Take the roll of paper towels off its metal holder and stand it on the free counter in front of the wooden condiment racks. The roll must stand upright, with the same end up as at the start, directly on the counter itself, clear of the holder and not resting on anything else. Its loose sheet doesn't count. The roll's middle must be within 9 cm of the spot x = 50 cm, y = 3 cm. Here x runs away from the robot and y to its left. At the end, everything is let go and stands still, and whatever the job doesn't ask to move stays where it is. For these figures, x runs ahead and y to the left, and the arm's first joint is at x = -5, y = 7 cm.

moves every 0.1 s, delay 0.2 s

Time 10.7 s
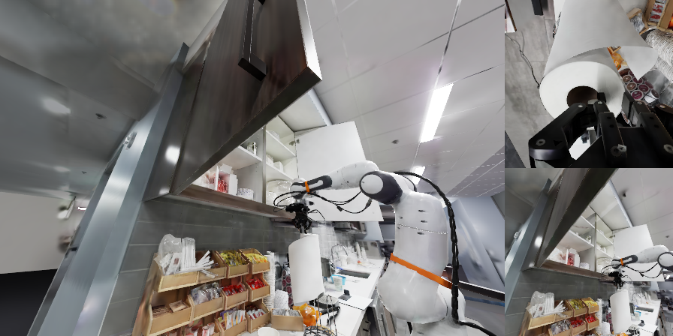C476 R581493507509596525424490564026e624453384

R506433486
R505433489
R503433492
R502433495
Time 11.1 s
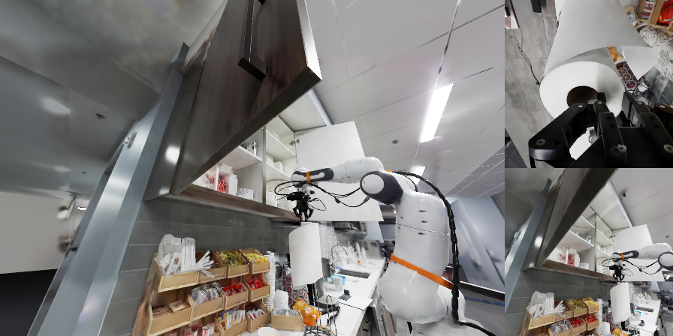C476 R583476503508596527423489563026e624453385

R501434498
R501450499
R502467500
R503481499499502498490
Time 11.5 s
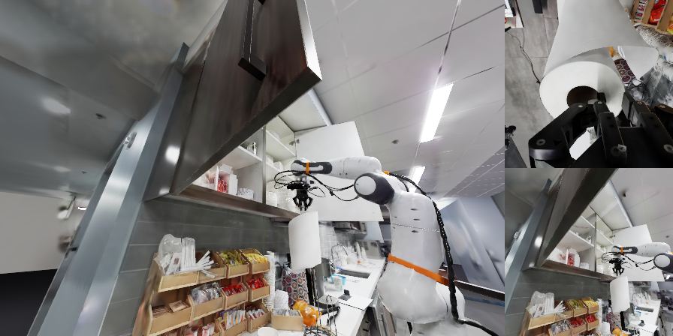C476 R582460502506596526423488563026e622453391

R504488497499502498490
R505489494499502497490
R506489492499502497490
R506489493500502498490
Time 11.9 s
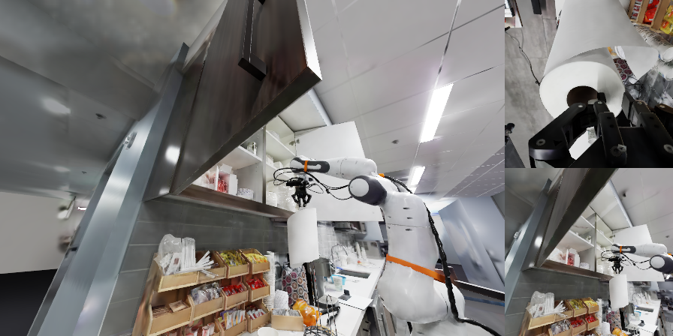C476 R582458504506596526423488563026e621454395

R504491495
R503495497
R501499499
hold
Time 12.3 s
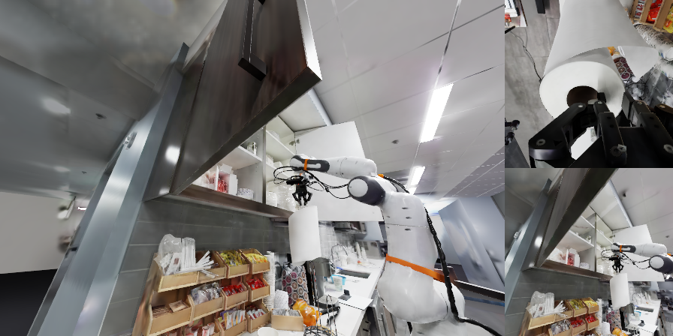C476 R583455502508596526424490564026e620454396

R499502501
R500502501
hold
hold
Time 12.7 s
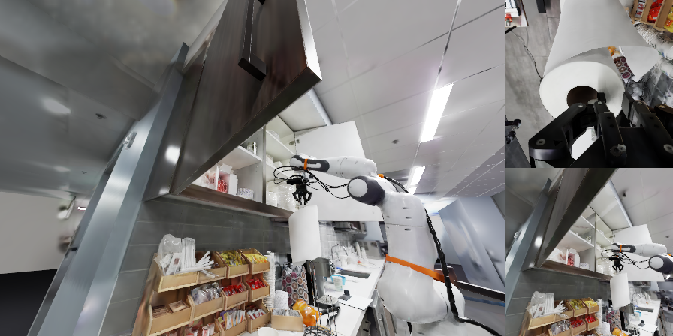C476 R583456502508596525424490564026e620454397

hold
hold
R492500490500495499490
R484500481501490499490
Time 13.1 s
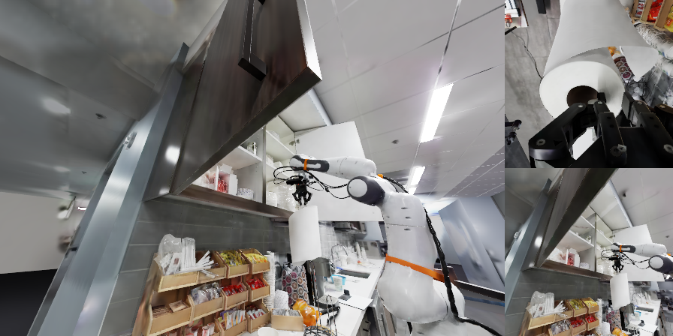C476 R583456502508596525424490564026e620454396

R476501471501484498490
R472504463501479498490
R477506466501481498490
R476511466501479499490
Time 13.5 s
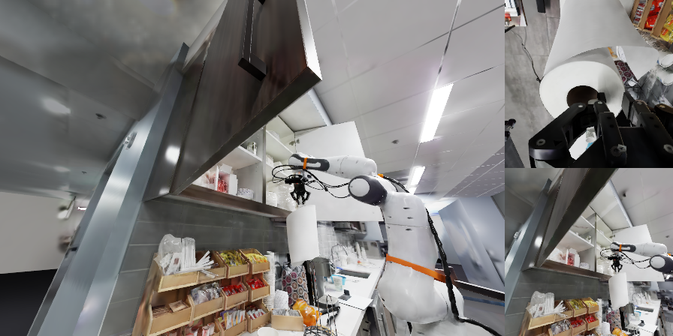C476 R577455497507596526418491556026e620454394

R473515468501478499490
R477516474501480500490
R474520474501479500490
R472523474501477500490
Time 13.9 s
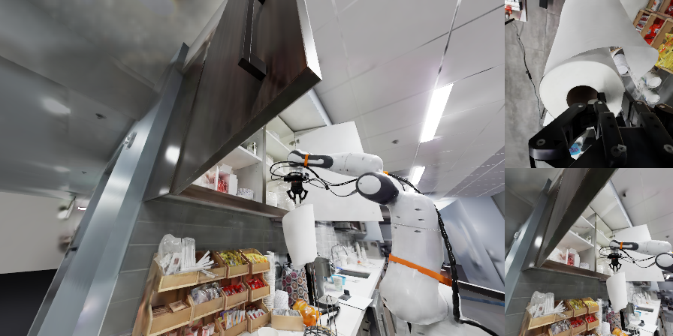C476 R569456487505596528409493541026e622453387

R477521479501480500490
R476525479501479500490
R474528479500477500490
R479525483500481501490
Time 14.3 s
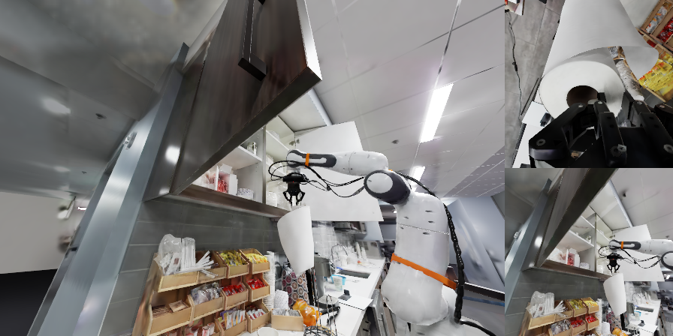C476 R561461481502596529403495523026e624453382

R477529484500480500490
R476533485500478500490
R480529488500481501490
R479533488500480501490
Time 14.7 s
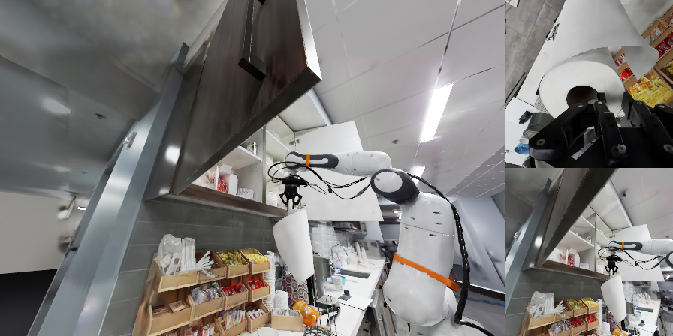C476 R553468477499596528400498505026e626454379

R478536489499478501490
R482531490499481501490
R481535492499480501490
R480538494499478501490
